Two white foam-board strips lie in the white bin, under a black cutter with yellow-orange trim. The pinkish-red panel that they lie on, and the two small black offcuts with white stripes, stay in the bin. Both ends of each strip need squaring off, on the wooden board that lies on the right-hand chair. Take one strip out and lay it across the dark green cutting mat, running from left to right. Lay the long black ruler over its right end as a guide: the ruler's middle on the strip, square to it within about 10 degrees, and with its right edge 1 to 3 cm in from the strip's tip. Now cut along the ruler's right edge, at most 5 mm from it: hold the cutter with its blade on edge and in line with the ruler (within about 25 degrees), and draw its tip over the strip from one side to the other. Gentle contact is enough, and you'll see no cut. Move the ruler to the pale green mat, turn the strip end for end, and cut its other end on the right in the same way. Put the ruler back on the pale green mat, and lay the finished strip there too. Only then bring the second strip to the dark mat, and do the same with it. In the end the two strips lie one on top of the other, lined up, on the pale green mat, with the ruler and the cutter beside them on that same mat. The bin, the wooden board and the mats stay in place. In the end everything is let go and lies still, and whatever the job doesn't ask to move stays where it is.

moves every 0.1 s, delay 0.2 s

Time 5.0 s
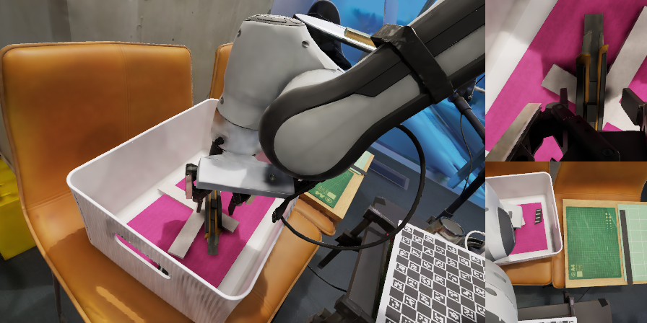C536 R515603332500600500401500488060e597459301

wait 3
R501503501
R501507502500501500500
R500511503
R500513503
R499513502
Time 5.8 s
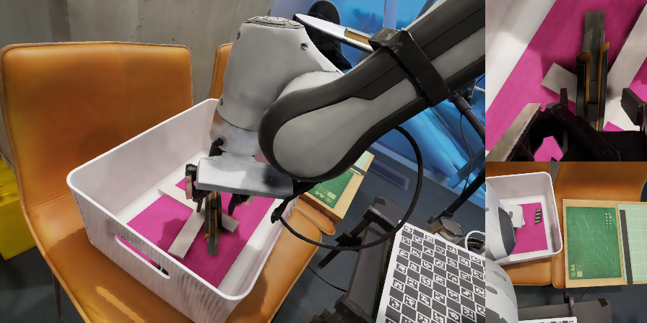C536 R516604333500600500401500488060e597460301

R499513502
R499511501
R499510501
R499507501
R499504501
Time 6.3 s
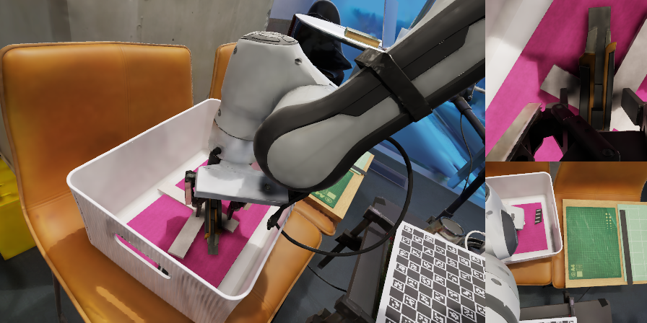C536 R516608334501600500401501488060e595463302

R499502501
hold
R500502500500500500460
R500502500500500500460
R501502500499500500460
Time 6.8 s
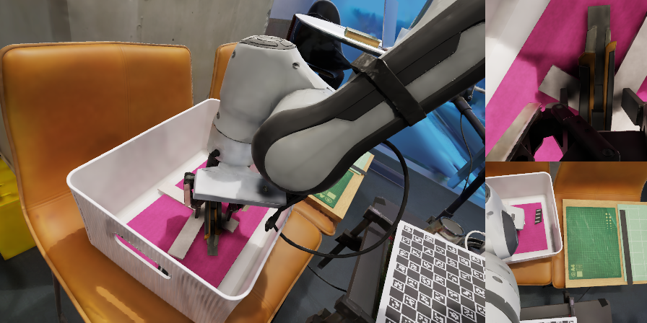C536 R515609334500600500401500488059e595464302

R504504499499501499460
R506505499499501499462
R507505498499501498466
R507505499499500499466
R507505499499500499466
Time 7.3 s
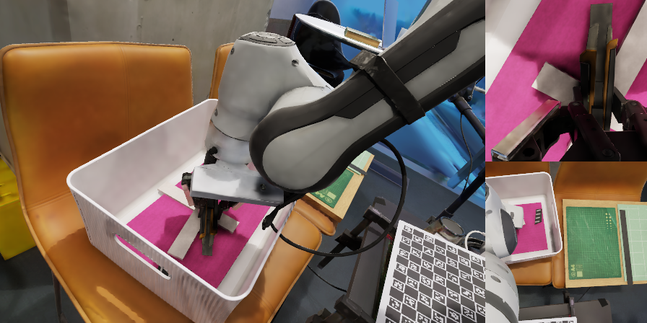C536 R514608334499600501401499488034e595463302

R507505499
R507505499
R507505499
R507505499
R507498499
R507490499
R507474499
R507457498
R507444498
R506434497
R506436495
R506443493
R507459492
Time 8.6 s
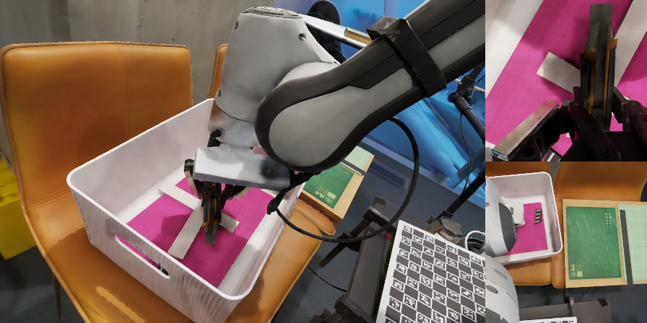C536 R514599336500600501401500489034e597459301

R506472491
R506480491
R505484491
R503484491
R502482492
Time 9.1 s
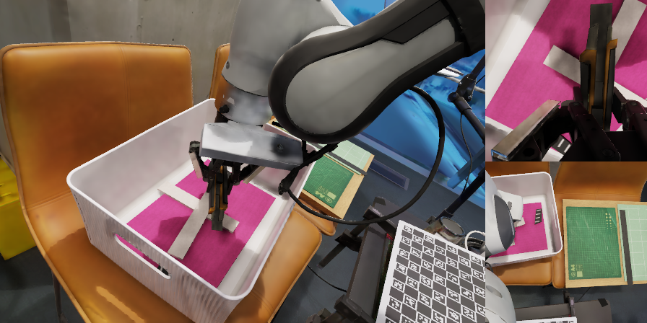C536 R515591336500600502401501489034e601453299

R501483493
R502486494
R502492496
R502498498
R501503500
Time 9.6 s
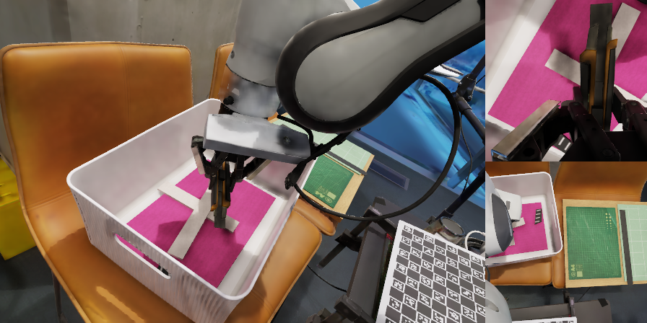C536 R515587334500600501401500489034e603450298

R499504501
R498504502
R497503502
R496503502
R496503501
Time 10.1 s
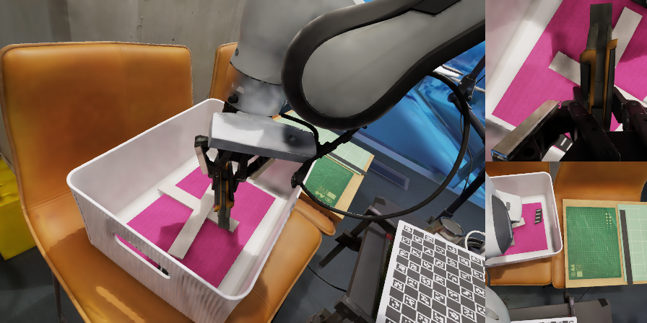C536 R516586333500600500401500488034e604449298

R496503501
R496503501
R496502502
R496501502
R496500502
R497500502
R498500501
hold
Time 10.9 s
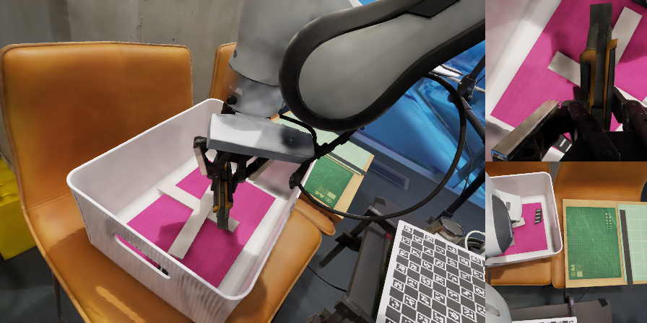C536 R516587333500600500401500488034e603450298

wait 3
R502486502
R505472504
R517454514
R530439521
R545432528499499498490
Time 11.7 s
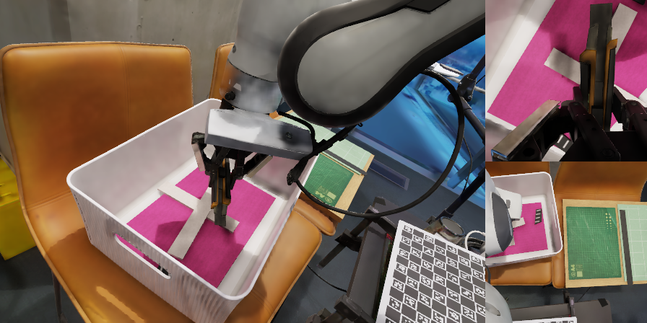C536 R515585335499600500401499489034e604449298

R556432530499498497490
R549451517499498497490
R547465513499495497490
R545475510498492497490
R547479514498490497490
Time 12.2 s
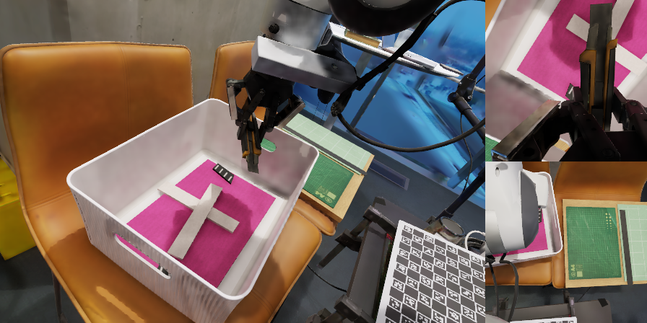C536 R524564348498600501401498487034e615439298

R540483512498492497490
R542484515498490497490
R543485515498488497490
R547485518498486497490
R541487513499489497490
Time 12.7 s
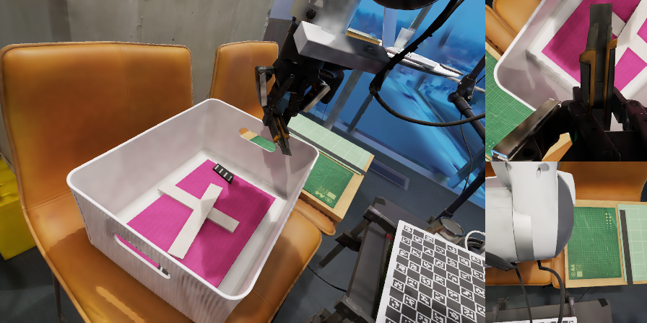C536 R535559356499600500403499476034e622435298

R542488515498488497490
R543490515498485497490
R546491519498483497490
R538492513498487498490
R539494514498487498490
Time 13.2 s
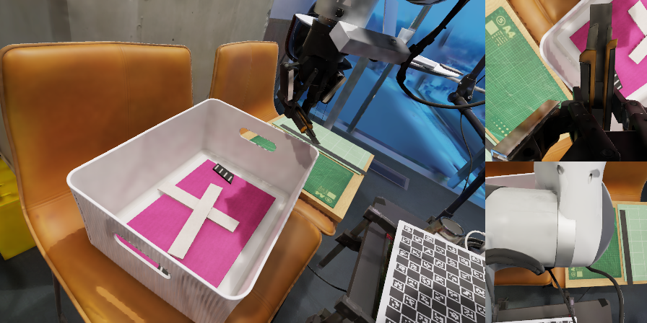C536 R546557366501600500408501460034e627433300

R540495514498485498490
R543495516498483497490
R547497520498482497490
R548498521498481497490
R546499520498481497490
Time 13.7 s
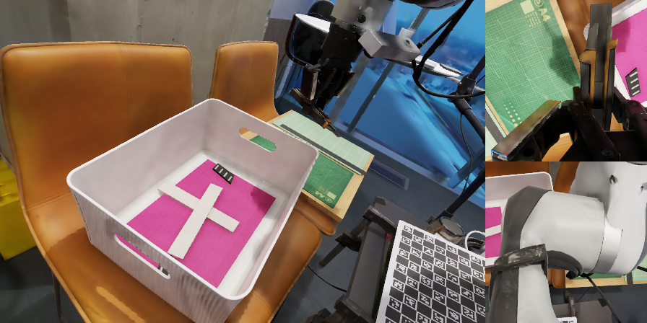C536 R558557376502600499418501443034e630432302

R545502520498480497490
R544504521498480497490
R542506520498481497490
R542510522498481497490
R541513524499480497490
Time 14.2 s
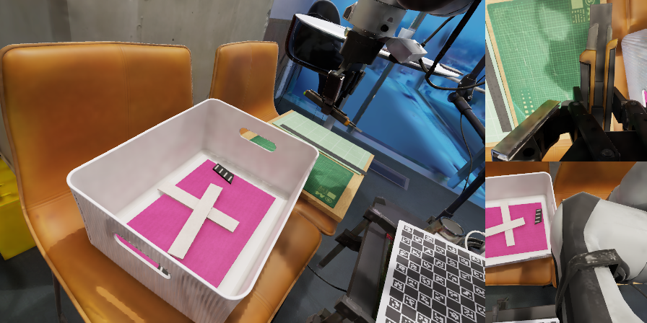C536 R572558387503600499433501425034e634433306

R538515525499480497490
R537517527500480497490
R536519530501480497490
R534519531501480497490
R534521532501480497490
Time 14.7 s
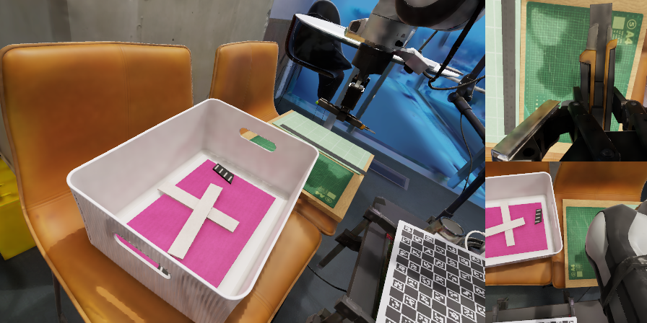C536 R586563395505600497453500412034e636434310

R534522532501480497490
R533523532501480497490
R533524532501480497490
R533525533501480497490
R532525533501480497490
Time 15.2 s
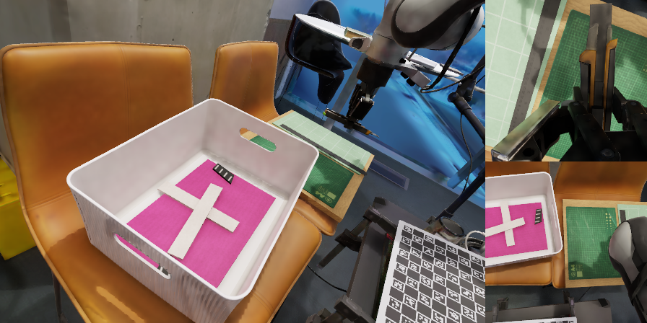C536 R598571405507600498475500403034e637439318

R532526533501479497490
R532526533501479497490
R531526532500479497490
R531526532500480497490
R531526533500480497490
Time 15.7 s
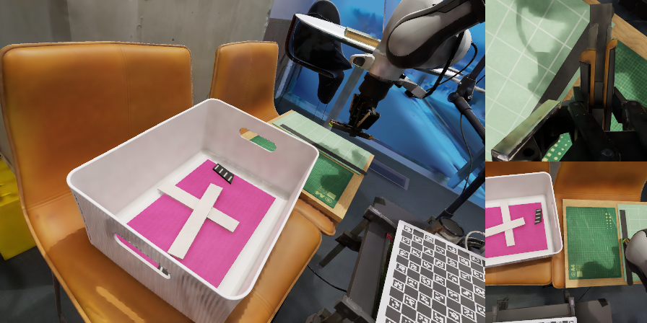C536 R610581415509600500499500400034e639446326

R530525533501480498490
R530526533501479498490
R530527533500479498490
R528526532500480498490
R519519525501485498490
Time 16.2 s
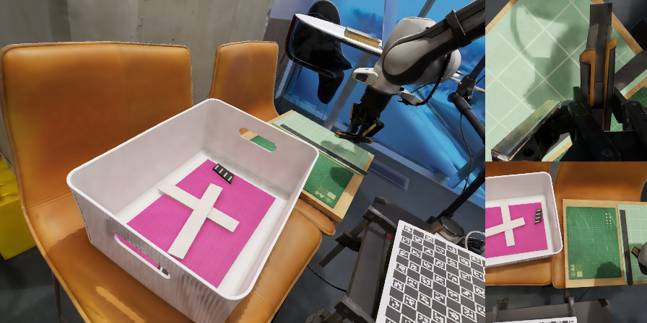C536 R622591425510599501523499403034e642454334

R513520520501489498490
R508520515501491498490
R505520512501492499490
R505519511501493499490
R505513510501495499490
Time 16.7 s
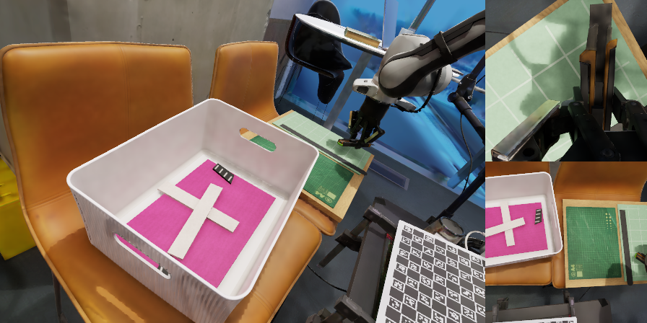C536 R629599432511599502537498407034e645461340

R504511508501497499490
R502509507501498499490
R501509505
R500509505502498499490
R500507504502498499490
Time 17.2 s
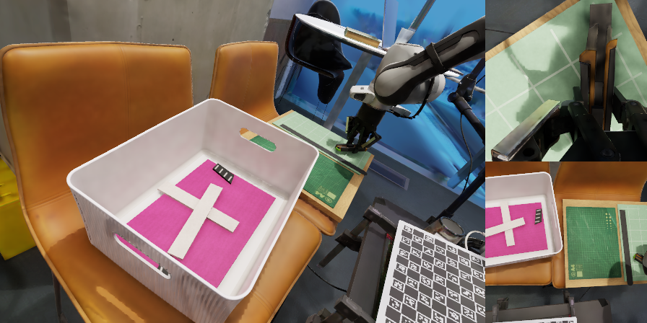C536 R630605433511599502540497408034e646466342

R501507504
R501507504
R501506504
R502506504
R501506504
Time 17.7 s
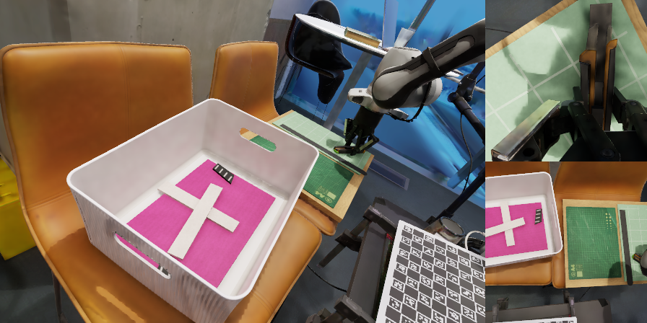C536 R630607434510599502540498409034e645467343

R501506504
R501506504
R501506504
R501505504
R501505503
R501505503
R501505503
R501505503
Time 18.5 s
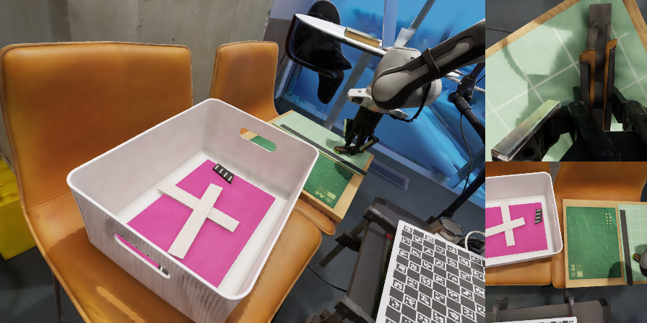C536 R630607434511599503542498409034e645468343

R501505503
R501505503
R501505503
R501505503501500499522
R501505503501500499522
R501505503501501500522
R501504502500501500516
R500503502500501500507
R499501503
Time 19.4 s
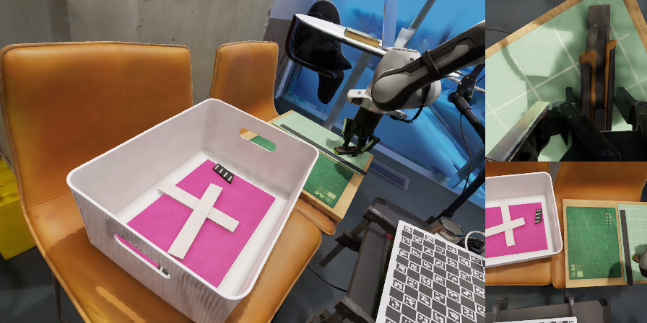C536 R630608434512599503543498410053e645468343

R499501502
R499501502
R499501502
R499501502
R499501502
R499501502
R496488500501503500500
R493475497501504500500
R479461484501512500500
R466449469501518501500
R455440454500524501500
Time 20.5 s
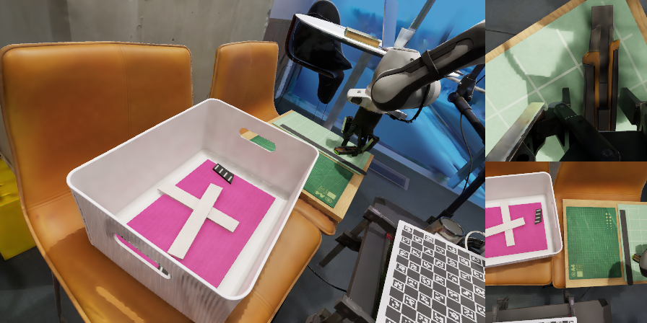C536 R630607435511599504540500408056e645467343

R466450454499518500500
R468449447498520500500
R470449443498523500500
R467446438498527501500
R477455446497521501500
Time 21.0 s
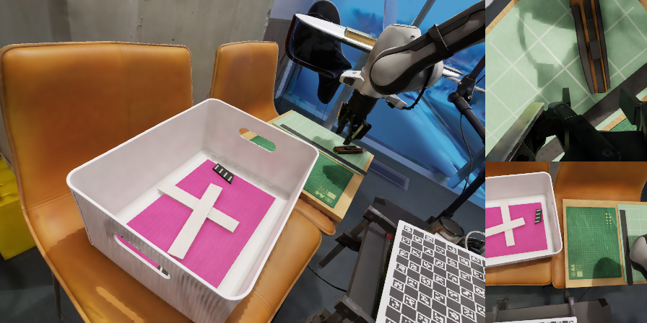C536 R613594429510599507519505402056e639458336

R475453444497522501500
R474451442497524501500
R468448438498528501500
R478457447498521500500
R476455445498521500500
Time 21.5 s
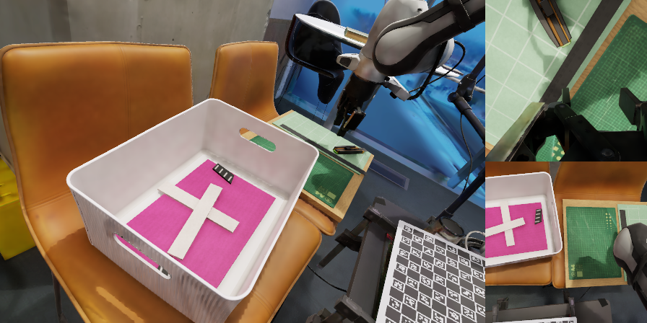C536 R599582417509599506492507401056e635447326

R480459448497521501500
R480460448497522501500
R479461448497521501500
R488469456497516500500
R488471455497516500492
